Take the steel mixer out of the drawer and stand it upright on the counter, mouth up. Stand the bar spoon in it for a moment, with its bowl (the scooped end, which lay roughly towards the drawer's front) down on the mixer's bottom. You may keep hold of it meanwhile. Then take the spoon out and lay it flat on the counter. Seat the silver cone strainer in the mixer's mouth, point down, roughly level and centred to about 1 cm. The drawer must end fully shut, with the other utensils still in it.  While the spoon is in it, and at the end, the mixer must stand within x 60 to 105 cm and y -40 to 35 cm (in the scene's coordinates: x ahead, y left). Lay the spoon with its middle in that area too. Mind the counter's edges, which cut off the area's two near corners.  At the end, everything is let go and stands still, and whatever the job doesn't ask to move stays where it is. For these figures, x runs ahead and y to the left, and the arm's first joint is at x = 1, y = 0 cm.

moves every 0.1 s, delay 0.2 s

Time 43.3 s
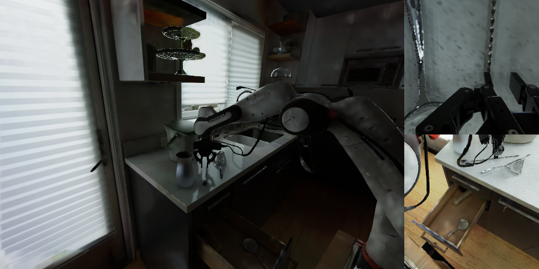C516 R507615465499600502400499506030e584516374

R535459482500496524500
R544461480500495525500
R549465478500495524500
R542474479501496519500
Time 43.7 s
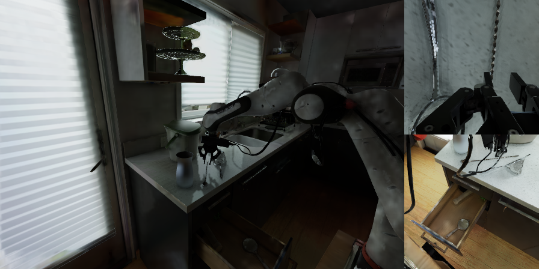C516 R513606464479598500402479504030e593507370

R538483483502497518500
R532490487503497517500
R528494491503497516500
R521496494503498511500
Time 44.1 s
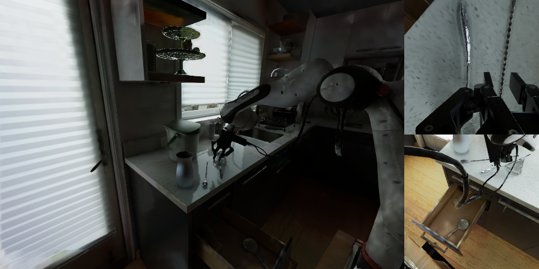C516 R524600461460592497408460501030e604498365

R517498498503499509500
R512499501503499508500
R510500502503499508500
R511501504503499507500
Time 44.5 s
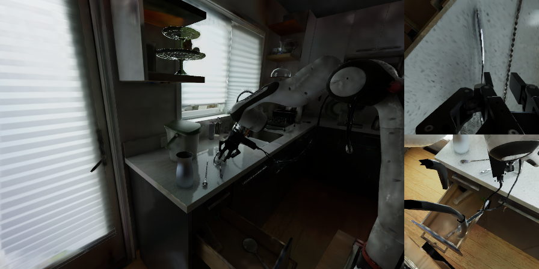C516 R530600460450587496413450500030e609495364

R510501504503499506500
R508501504503499506500
R506502504503500505500
R505503504502500505500
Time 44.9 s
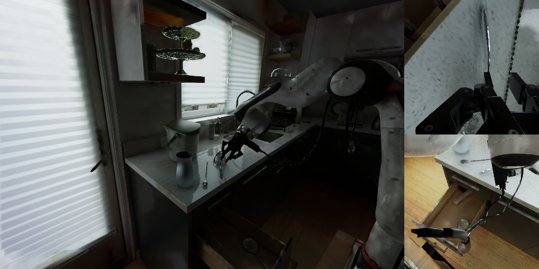C516 R533602461445583496417445499030e610495365

R503503503502500503500
R502502503
R500501502
R499500502
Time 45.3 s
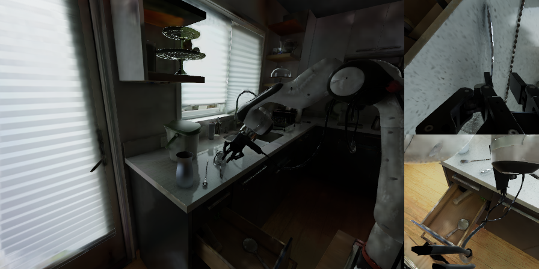C516 R535602462442581497419442499030e611495365

R500500502
R500500502
R501500503
R501501503
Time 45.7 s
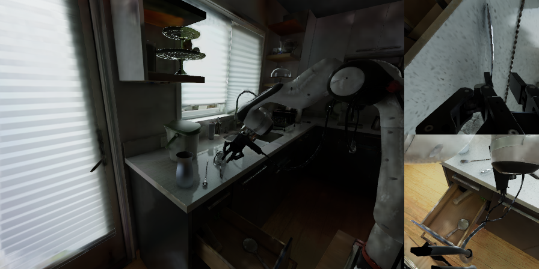C516 R534602461442581496419441498030e611495365

R501501502
hold
hold
hold
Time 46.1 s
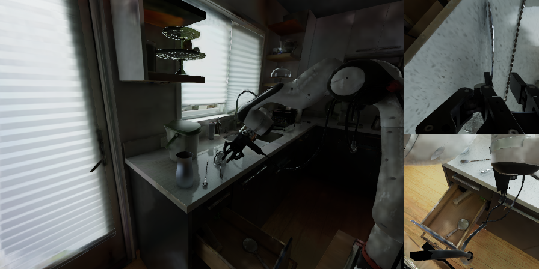C516 R535602462441581498419441498030e611495365

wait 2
R498503500
R495506500
R491513500
R487519500
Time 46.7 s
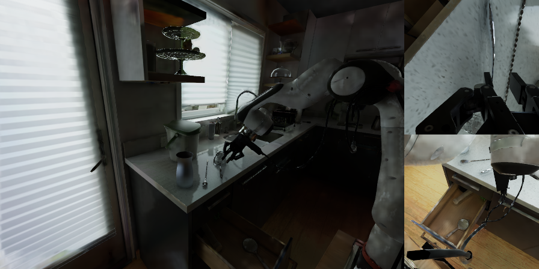C516 R534603462441581498419441498030e611495366

R484524501
R482526502
R483522503
R484517504
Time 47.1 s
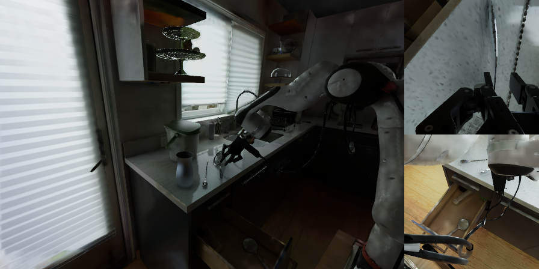C516 R532608461441581498419441498030e609497367

R488509506500500500494
R491504507501500501494
R493500507
R494499506
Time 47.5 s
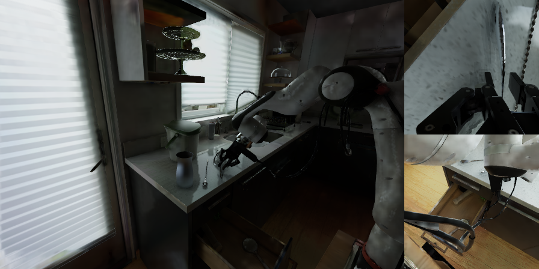C516 R529613461442581498419442498023e608499369

R494499506
R494500505
R495500505
R496501503
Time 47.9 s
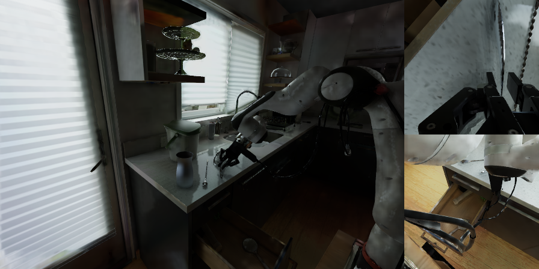C516 R529612461441581498419441498023e607499370

R498501502
hold
R501500500499500499477
R502500500499500499477
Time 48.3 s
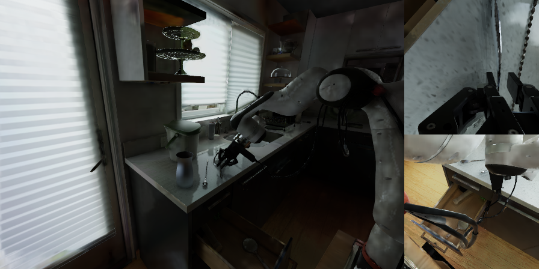C516 R527613462441581498419441497023e607500370

R502499499499500499480
R501499499499500500490
R501500498
R501500498
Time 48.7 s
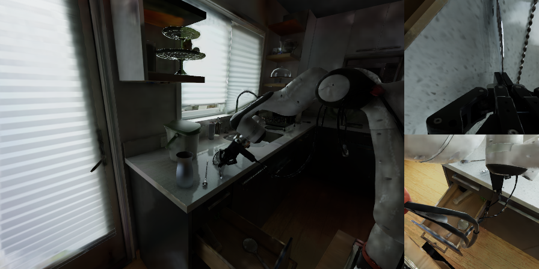C516 R527613463441581499419441497004e607500371

R501500498
R501500498
R501500498
R501500498
R501499498
R499494498
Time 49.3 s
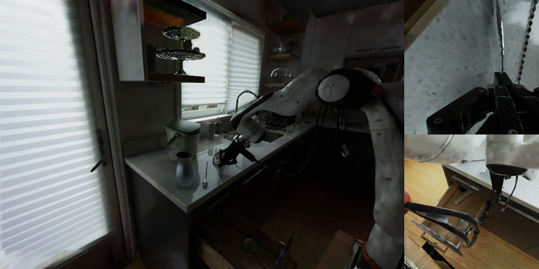C516 R527613463441581498419441498004e607500371

R498489497
R492475493499499503497
R488462490499499505497
R480448480498498509497
R474438472498498512497
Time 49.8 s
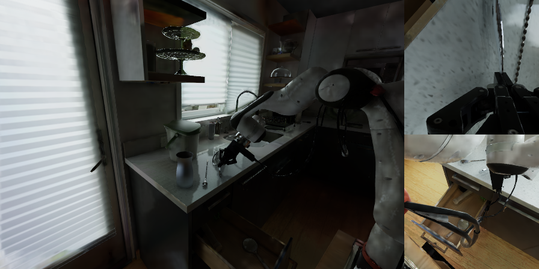C516 R526611462440580497420440498004e607499370

R468435462497498515497
R466437455496498517497
R467441449496498518497
R469444447496497518497
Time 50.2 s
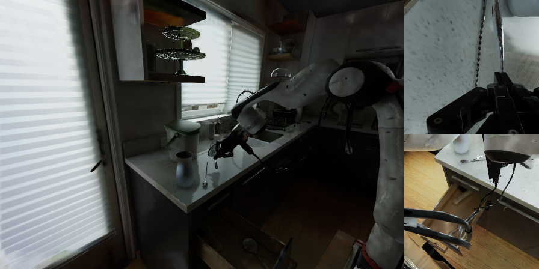C516 R516593454430571491429430499004e610495364

R471446446497497518497
R471446447497497518497
R471446447497497518497
R471446448497497518497
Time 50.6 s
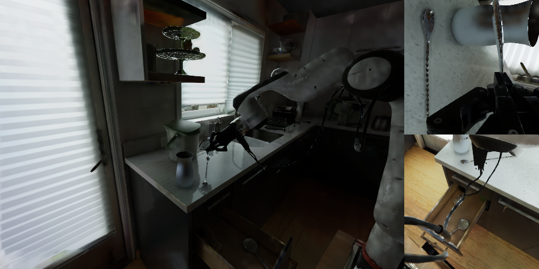C516 R505576440419556485443418502004e612491356

R472448448497498518497
R472449449497498518497
R474459452497499519497
R477469456497500519497
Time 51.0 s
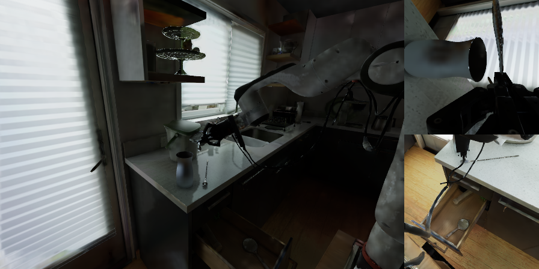C516 R494560426410539479459409506004e614489350

R486482467499501514497
R489495472498501514497
R490502476498502514497
R490505477498503515497
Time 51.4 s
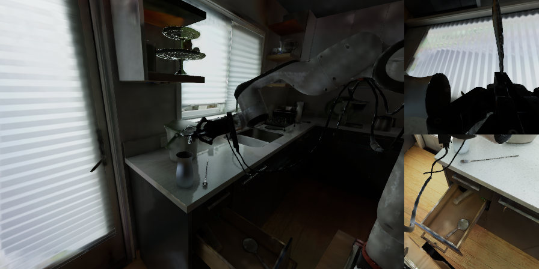C516 R486552416406523477474404509004e615488346

R494507484499503511497
R494509487499502509497
R495509490500502508497
R494509491500502508497
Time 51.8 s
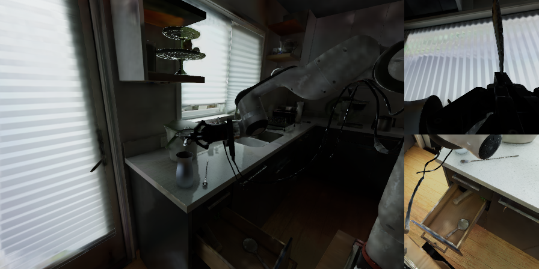C516 R483553410403510477486402513004e614488346

R494510491500502507497
R495510491499502507497
R496508493500502505497
R497508494500503505497
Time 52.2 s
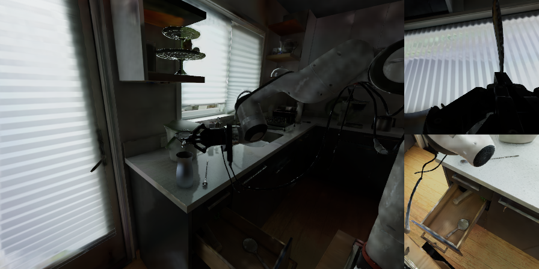C516 R481554408403503477494401515004e613488347

R496507494500503505497
R497507494500502504497
R498507495501502503497
R500506497
